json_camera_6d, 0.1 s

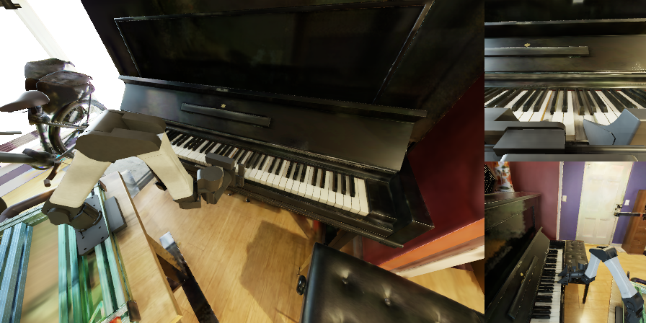R -27 33 647, 39 -59 70, 92 25 -30, 73. Camera 476, -5 -71 -71
{"arm": {"position": [-0.027, 0.033, 0.647], "rotation": [0.000, -0.765, -0.644, 0.920, 0.253, -0.300], "gripper": 0.073}}

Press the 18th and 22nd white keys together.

{"arm": {"position": [-0.023, 0.020, 0.637], "rotation": [-0.013, -0.763, -0.646, 0.915, 0.251, -0.316], "gripper": 0.073}}
